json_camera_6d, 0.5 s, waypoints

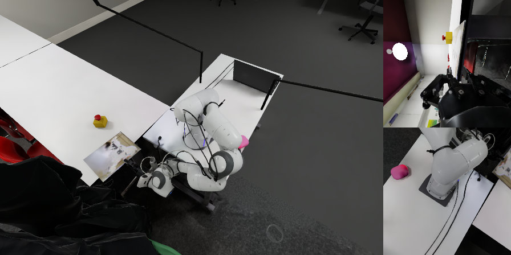R -405 215 1166, -85 -45 29, -2 57 82, 38. Camera 1052, 0 -59 -81
{"arm": {"position": [-0.405, 0.215, 1.166], "rotation": [0.534, -0.689, 0.490, -0.016, 0.571, 0.821], "gripper": 0.038}}

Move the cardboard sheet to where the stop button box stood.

{"arm": {"position": [-0.429, 0.211, 1.171], "rotation": [0.525, -0.688, 0.500, -0.007, 0.584, 0.811], "gripper": 0.000}}
